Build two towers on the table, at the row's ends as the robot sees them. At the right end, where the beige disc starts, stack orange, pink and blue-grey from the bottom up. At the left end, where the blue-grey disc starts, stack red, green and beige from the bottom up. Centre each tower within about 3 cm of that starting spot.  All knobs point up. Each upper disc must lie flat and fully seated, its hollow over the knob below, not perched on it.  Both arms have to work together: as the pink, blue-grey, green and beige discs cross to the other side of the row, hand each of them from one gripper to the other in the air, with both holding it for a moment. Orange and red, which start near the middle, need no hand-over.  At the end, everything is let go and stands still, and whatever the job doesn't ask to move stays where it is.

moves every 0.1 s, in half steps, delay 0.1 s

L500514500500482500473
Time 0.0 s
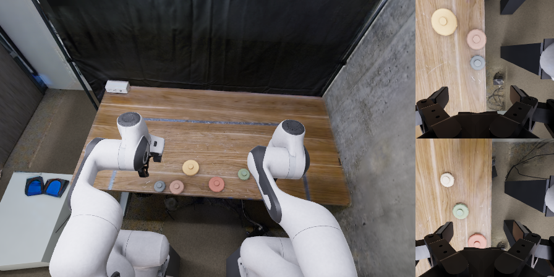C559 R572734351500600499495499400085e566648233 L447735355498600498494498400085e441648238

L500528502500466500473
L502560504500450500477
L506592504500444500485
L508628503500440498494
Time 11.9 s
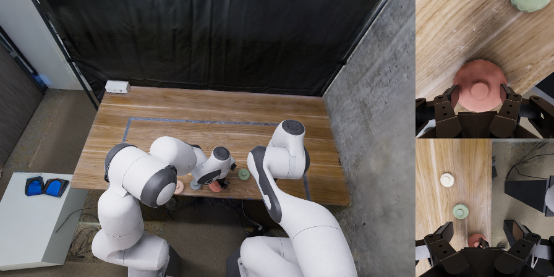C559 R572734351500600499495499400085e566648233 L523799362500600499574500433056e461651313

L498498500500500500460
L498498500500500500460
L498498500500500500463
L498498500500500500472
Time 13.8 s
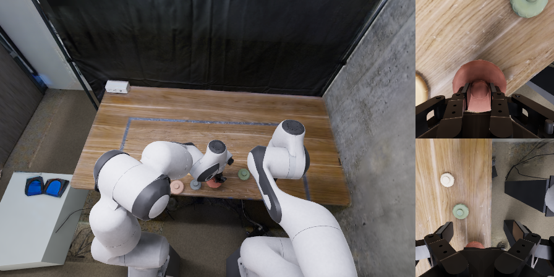C559 R572734351500600499494499400083e566648233 L517789364501600499574498432026e457646303

R489550523500542500476 L336488479500510502490
R482576533500550500486 L342492480502510502490
R475608544500552500500 L355492483504512500490
R471630552498554500500 L363492487504512500490
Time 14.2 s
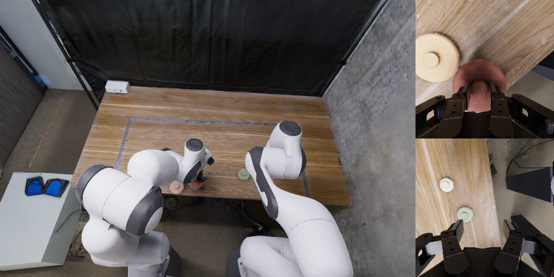C559 R570739354500600500475500403058e565646238 L493788363499600497571498430026e453642292

R470642558498554500500 L373492488504512500490
R470648562496554502500 L379492488506510500490
R468646562496554502500 L389492489506510498490
R468644562496554502500 L395494489504510498490
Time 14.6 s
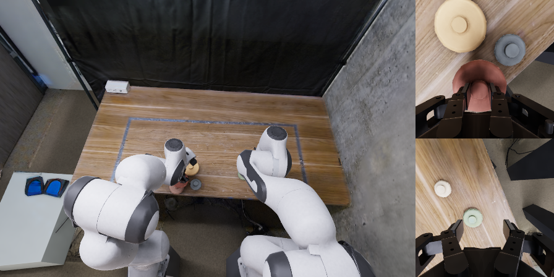C559 R566758362501600501451501413058e564642254 L473787362499600497568499427026e451641286

R470636562498554502500 L403494490504512498490
R470626562498554502500 L409496492504512498490
R474614560498554502500 L419500491504510498490
R478604556498554502500 L425506493504510498490
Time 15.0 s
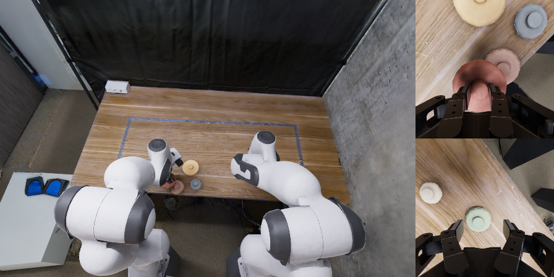C559 R562777369500600500430500429058e565640277 L458787362499600497565499424026e449640284

R481594547498552502500 L439518492504508500490
R485588541500552500500 L449530493504506500490
R488576531500544500500 L470542494
R491568523500538500500 L484552495
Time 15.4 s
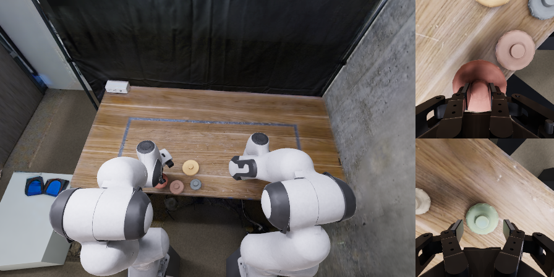C559 R560789374500600500414500449058e567643293 L448789362500600499564500423026e447640285

R495554516500526502500 L494554496
R499544512500514500500 L498552498
R501530510500508500500 L500544498
R501520510 L500536500
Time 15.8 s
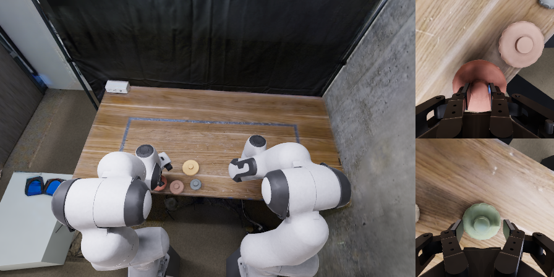C559 R559796375499600499409499460058e569646301 L447795361499600499562500422026e445641291

R499512510 L500524502
R499510510 L500516504
R499508508 L500510506
R498510506 L500506506
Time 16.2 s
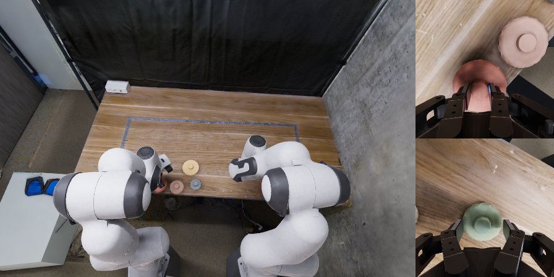C559 R560797376499600499408499461058e569647303 L447798360500600499562499421026e444642295

R498508504 L500506506
R496508504 L500506506
R498504502 L500506506
L500504504
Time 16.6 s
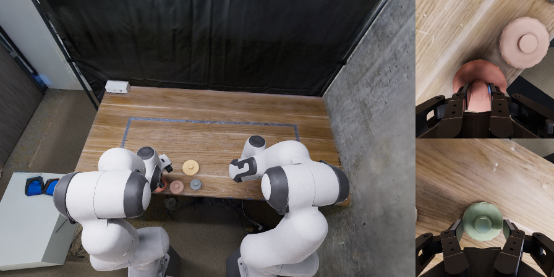C559 R559798376499600499408499461058e569647304 L447798361499600499562500421026e444642296

L500504502
hold
hold
hold
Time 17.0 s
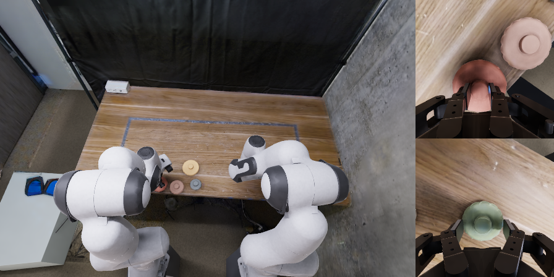C559 R559799377499600499408499462058e569647305 L447799361500600499562500421026e444643297

hold
hold
R500498500502500500460 L500498500500500500519
R500498500502500500460 L500498500500500500519
R500498498500500500460 L500498500500500500519
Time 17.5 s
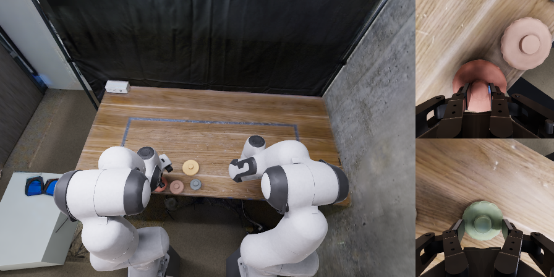C559 R559798377499600499408499461049e569647305 L447799361500600499562500421029e443643297

R500498496500500500460 L500498500500500500511
R500498496500500500465
R500500496500500500474
R500500496500500500475
